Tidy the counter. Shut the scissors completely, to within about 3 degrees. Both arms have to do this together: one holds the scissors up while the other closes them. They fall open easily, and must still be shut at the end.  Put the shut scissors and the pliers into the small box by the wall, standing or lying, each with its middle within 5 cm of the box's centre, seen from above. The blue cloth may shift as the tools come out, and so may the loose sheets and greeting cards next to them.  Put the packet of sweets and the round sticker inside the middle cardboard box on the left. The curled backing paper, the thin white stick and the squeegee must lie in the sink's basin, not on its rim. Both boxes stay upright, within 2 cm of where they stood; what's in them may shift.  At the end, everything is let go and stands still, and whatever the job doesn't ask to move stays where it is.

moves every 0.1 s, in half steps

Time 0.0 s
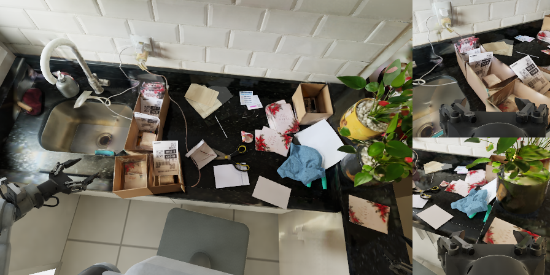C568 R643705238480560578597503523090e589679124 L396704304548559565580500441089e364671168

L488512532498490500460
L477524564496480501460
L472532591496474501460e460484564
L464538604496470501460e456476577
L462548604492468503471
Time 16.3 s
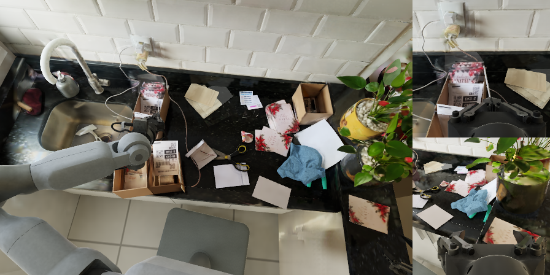C568 R643705238480560578597503523090e589679124 L448712360507562579599503489003e365639266

L375498489503504504500
L375498489502502502500
L372502494502502502500
L372508494
L370518498498498502500
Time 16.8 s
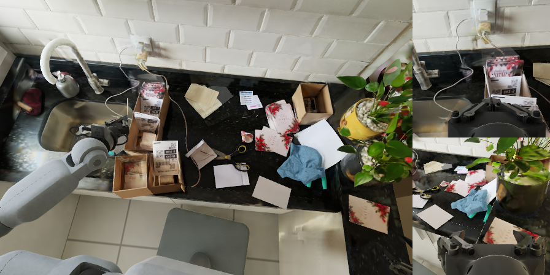C568 R643705238480560578597503523090e589679124 L416712358508560579599506485003e350654236

L371524502496496503500
L373540503492492503500
L374552505490490503500
L381568504486488502500
L384578506484486502500e498482502
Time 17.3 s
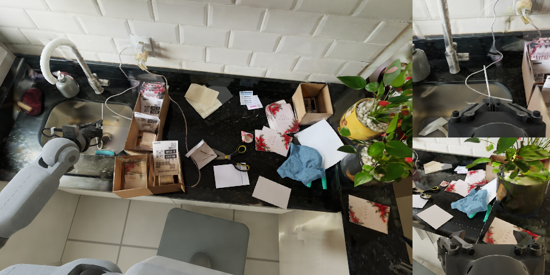C568 R643705238480560578597503523090e589679124 L387724359502566575599507491003e349661225

L394590509482486502500e499470524
L402598509480488503500
L420610509478490503500
L432620507478492503500
L459624508476498503500
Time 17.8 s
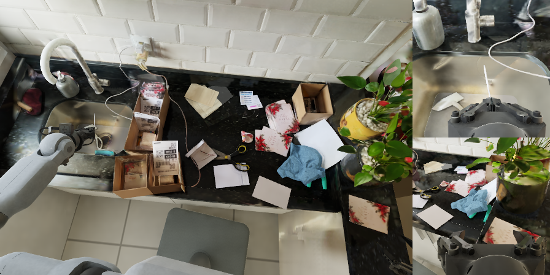C568 R643705238480560578597503523090e589679124 L370747361496577564600507497003e350654235

L473626506477500505500
L493622509477504505500
L503624506477506505500
L509620509478508505500
L513622506478508505500
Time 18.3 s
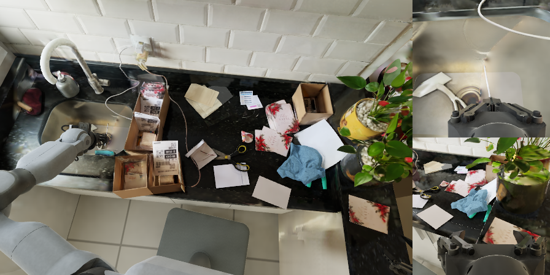C568 R643705238480560578597503523090e589679124 L372780364498588547599508491003e364652266

L511612507480506505500
L509602509482506504500
L503578508486504504500
L501556508490504503500
L495528505494502503517
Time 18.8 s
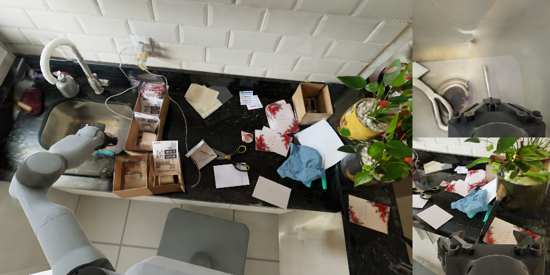C568 R643705238480560578597503523090e589679124 L376800366498594535598508484005e378662281

L494510501498500500517e516502514
L496500501500498500513e509494507
hold
hold
L504502497
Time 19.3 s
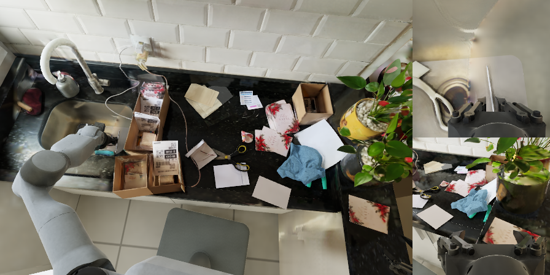C568 R643705238480560578597503523090e589679124 L375800366497594535599508485019e379662282

hold
hold
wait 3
L494464497506498499500
L487428494512496498500
L478394489520492497500
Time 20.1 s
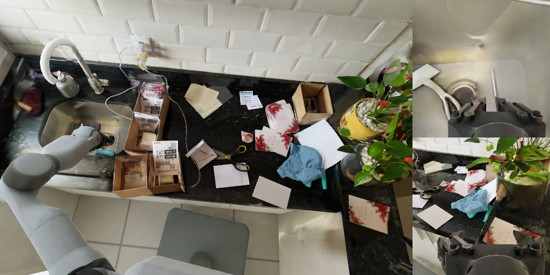C568 R643705238480560578597503523090e589679124 L373793366496592539599510487019e375657279

L485382482522492497500
L491376481522492495500
L496374482522494495500
L502370486523496495500
L514370486523498495500
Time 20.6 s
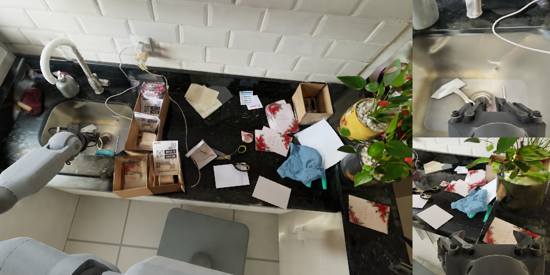C568 R643705238480560578597503523090e589679124 L366760361493582557599511496019e354650247

L537370491525502492530
L553370493525506492530
L571380490523512495521
L584386492523516495506
L598400491520520495500
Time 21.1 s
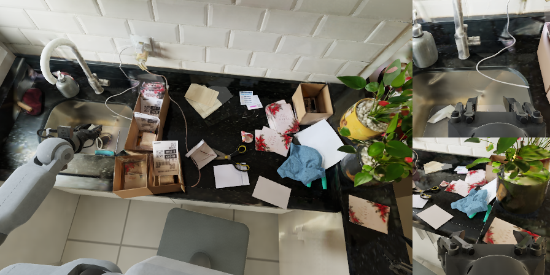C568 R643705238480560578597503523090e589679124 L381731358502570572599508490049e348661224

L604410490518520498500
L614422490514522498500e499490496
L617434488510522499500e498480512
L625452487504520501500
L629464484500520502500
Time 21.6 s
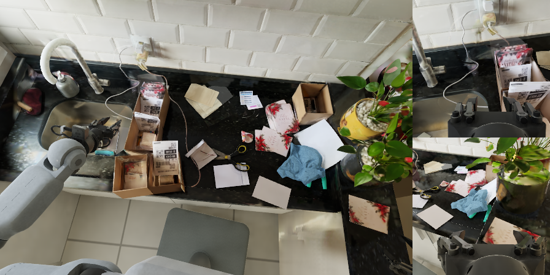C568 R643705238480560578597503523090e589679124 L410714355515563576596508474049e349659227

L633480484497520505500
L629490486495516505500
L633500486493516505500
L631504486491518505500
L629508484489518506500
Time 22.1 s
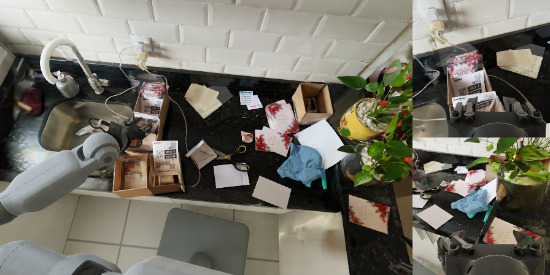C568 R643705238480560578597503523090e589679124 L443713352524569568591509459049e355647249

L627508486489516506500
L626508489489514506500
L624508491489514506500
L619526487487514508500
L615542486483514510500e610444598
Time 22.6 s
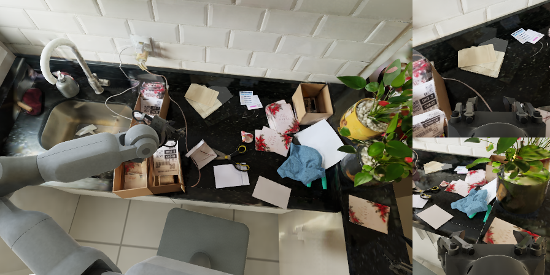C568 R643705238480560578597503523090e589679124 L476718347528578555584508446049e374635276

L593572483476514517500e620450590
L571588486475512522500
L549598487475508522500
L539596487474506520500e610490553
L525574492480504515500e594482535
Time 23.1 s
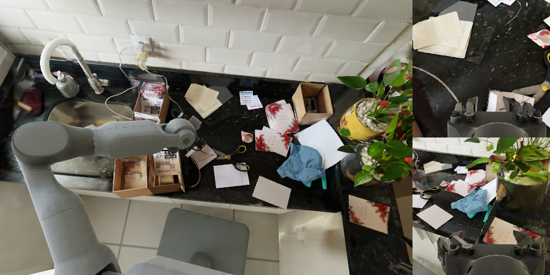C568 R643705238480560578597503523090e589679124 L492738341519592535577508436049e401629293

L514550500488504512500
L505524505495500505500
L501510504e514492502
Le508490499
L499498504
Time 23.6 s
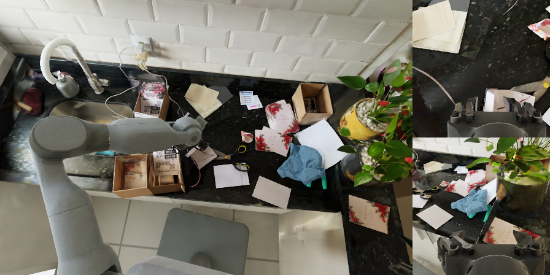C568 R643705238480560578597503523090e589679124 L493745340515594529576508435049e411627296

hold
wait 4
L504520501
L508540503502498502500
L504554501e540506513
L502552502e540500511
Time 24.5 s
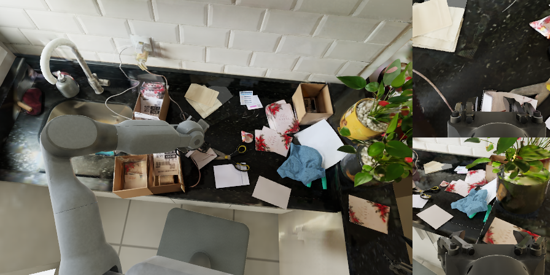C568 R643705238480560578597503523090e589679124 L495751341515594530576508436049e415629298

L497544506
L497540506
L498526502500502500460
L498510500500502500460e512494500
L500500500500500500466e510488499
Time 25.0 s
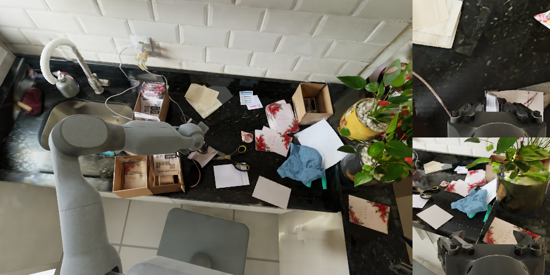C568 R643705238480560578597503523090e589679124 L495758342515594531576509435016e419630299

L498500500500500502485
L494506497498500502493
L491510495498500502495
L491510495
L491510495
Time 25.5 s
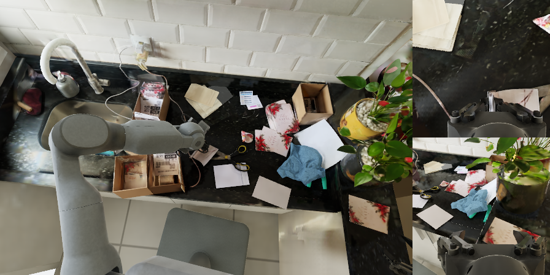C568 R643705238480560578597503523090e589679124 L496757343516594531576509435010e419628299

L492480499
L495452505
L497430510
L504422514e507434479
L503438510e515436480
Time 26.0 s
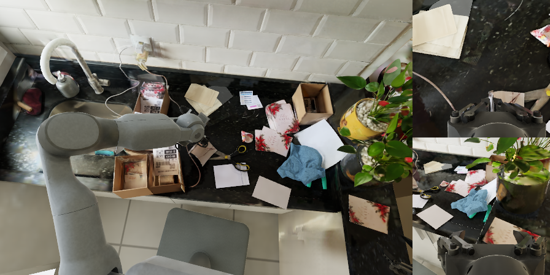C568 R643705238480560578597503523090e589679124 L496743344515594530576508436007e419620296

L499452508
L496480501
L500494498e505488495
L499502496
hold
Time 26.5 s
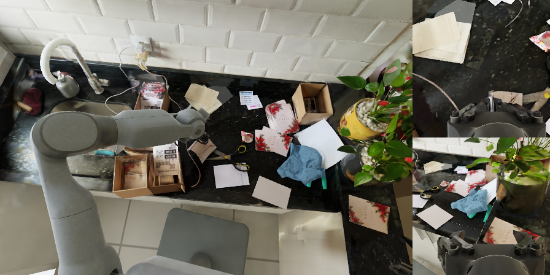C568 R643705238480560578597503523090e589679124 L496739345515594530576509436007e420614294

hold
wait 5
L499466508507496495500
L498430514513494490500
L497392523520492485500
L497378523524490483500e450438448
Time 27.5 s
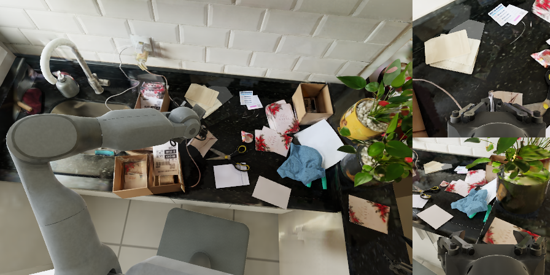C568 R643705238480560578597503523090e589679124 L495727348519590539579510439007e414609290

L491372523524490483500e448440445
L483374525524488485500
L452394531522486485500
L427410530520486487500
L395448533513484492500
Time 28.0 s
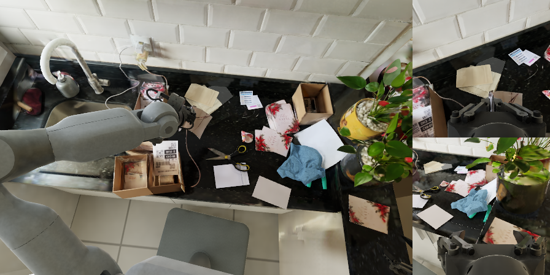C568 R643705238480560578597503523090e589679124 L484697357525576560587509452007e395600274

L385472532509486495500
L373492532506486497500
L375496529506486497500
L375498531506484497500
L375498531506484497500
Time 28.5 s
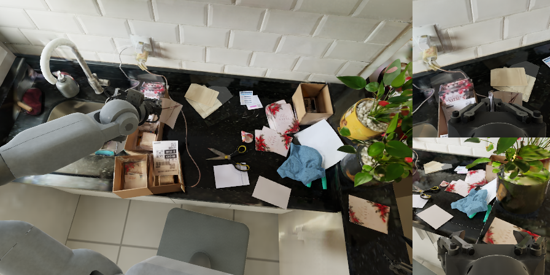C568 R643705238480560578597503523090e589679124 L453694365519572567593509464007e375608262

L375496531506486497500
L371494534506486497500
L371494534506484497500
L372494536506484497500
L371498534506484497500e468528458
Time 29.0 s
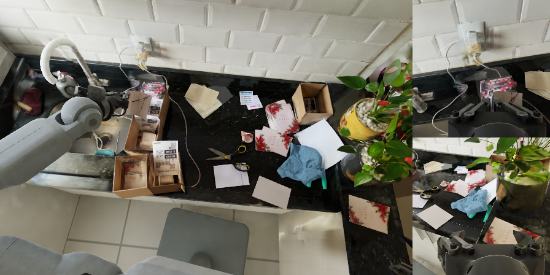C568 R643705238480560578597503523090e589679124 L422693373512568572597509476007e361619251

L369502532506484497500e475522463
L368518524502484500500
L369536516500482498500
L380556507495482497500
L387570500494484497500e493510491
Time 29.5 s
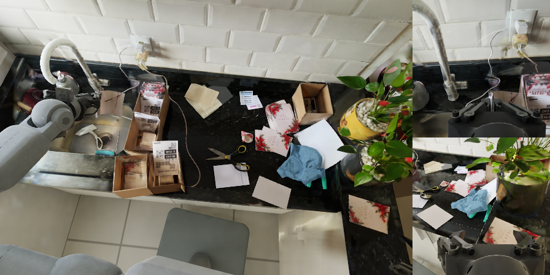C568 R643705238480560578597503523090e589679124 L392702377504568574599507489007e356627244

L398584490490486499500e500498500
L403594483488486502500
L415604484486488500500
L421612483484488498500e508512529
L432614489484490500500e516508546
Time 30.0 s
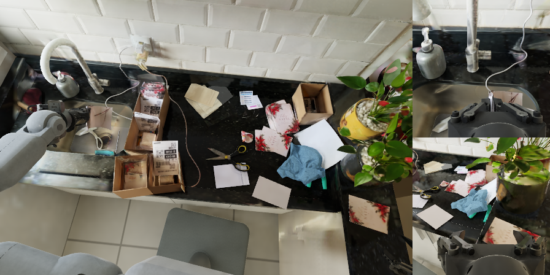C568 R643705238480560578597503523090e589679124 L372727373498576565600504498007e357629248

L440616492482492502500
L455620496480492501500
L464618503480494501500
L475618508480496503500
L479620507480498503500
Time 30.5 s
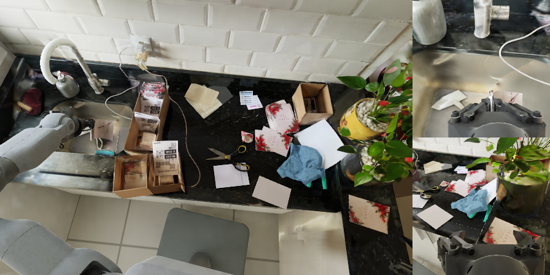C568 R643705238480560578597503523090e589679124 L365753373496585553600504502007e365632266

L485620508480498503500
L481620509480498503500
L485612508482498502500
L481602509484498502500
L485576508488498504500
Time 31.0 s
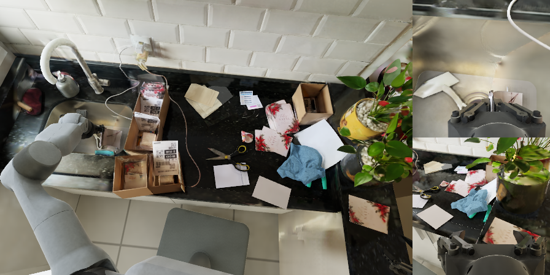C568 R643705238480560578597503523090e589679124 L364784374496593536600504502007e383651286

L483556508490498503500
L489526508496500501533
L489506506500500502533
L492498503500500502525
L494498501500500502508
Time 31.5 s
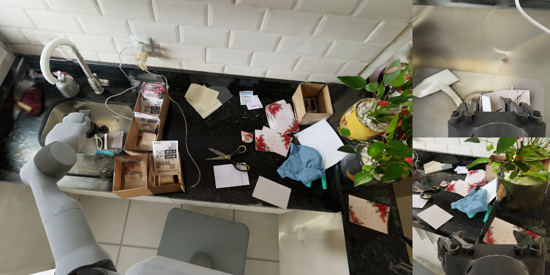C568 R643705238480560578597503523090e589679124 L363789375495594534600505502038e387659289

L496500501
hold
hold
hold
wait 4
L501462490508500501500
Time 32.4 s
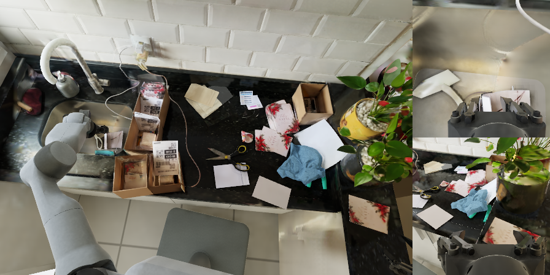C568 R643705238480560578597503523090e589679124 L362788375494593535600506502039e385657287

L501424482516500502500
L512392470522500499500
L523382464526502498500
L532376465526504496500
L542376466526508496500
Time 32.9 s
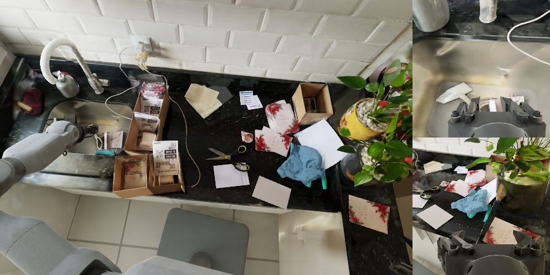C568 R643705238480560578597503523090e589679124 L361760369491584554600509502039e365636265

L557376476526512496540e408516347
L572380478525512494540e418564346
L592384491525516492534
L606382495523522495515e491454449
L615388496520524495505
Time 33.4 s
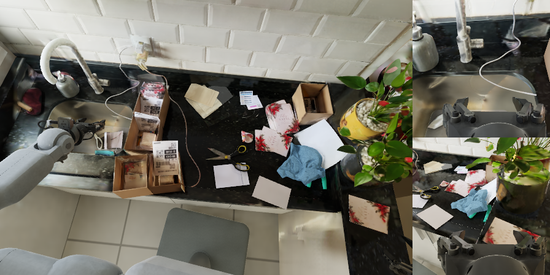C568 R643705238480560578597503523090e589679124 L379731366501571571599508490083e352636240

L608406493514524498500
L616428492512526496500
L622434493510526497500
L628448492506528497500
L632456494506528497500
